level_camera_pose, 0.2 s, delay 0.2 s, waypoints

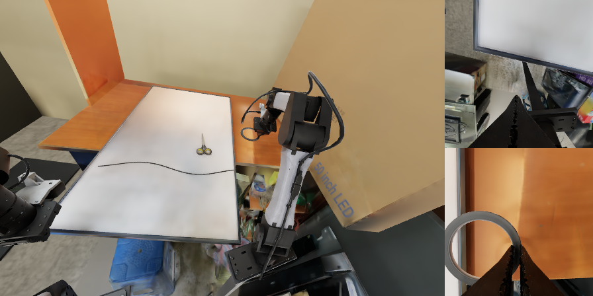R 257 463 655, 3 92 40, 100 -2 -2, 10. L -333 452 144, 0 100 6, 98 -1 20, 0. Camera 566, 10 66 74, 99 -16 0
R564616414503592540600498498010 L417613286500600506598499520000

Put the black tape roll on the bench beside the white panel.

R574629416501595532600499500000
